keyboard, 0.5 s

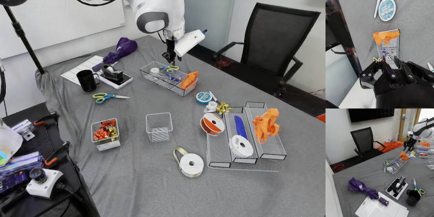R 43 440 827, 8 93 36, -78 28 -56, 38. Camera 615, -4 67 74, 100 5 0

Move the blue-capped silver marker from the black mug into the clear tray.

esc
